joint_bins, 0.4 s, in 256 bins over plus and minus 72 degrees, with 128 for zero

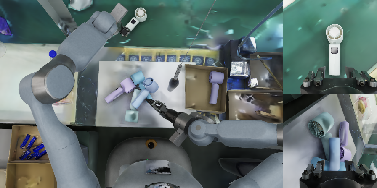R joints 23 38 -97 131 -16 -29 -5, 341 18 92, 44 64 -64, 40 50 77, 45. L joints 130 73 -59 -67 -119 28 11, 686 140 92, 35 -18 -92, -63 -77 -9, 45. Camera 208 42 1285, 14 1 -99, 3 -100 -1

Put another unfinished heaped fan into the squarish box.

122 140 132 117 132 127 131 139 128 128 128 128 128 128 128 114
